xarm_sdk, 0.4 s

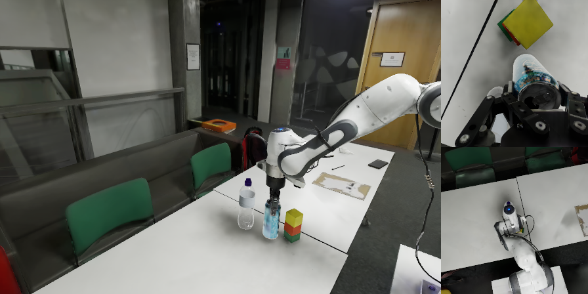R 594 31 162, 0 0 -100, -53 85 0, 66. Camera 217 803 748, 61 -71 -35, -75 -66 1
arm.set_servo_cartesian([594.1, 30.7, 162.1, 179.8, -0.2, -147.9])
arm.set_gripper_position(636)

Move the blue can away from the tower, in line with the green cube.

arm.set_servo_cartesian([597.6, 31.9, 163.1, 179.5, -0.2, -147.4])
arm.set_gripper_position(628)
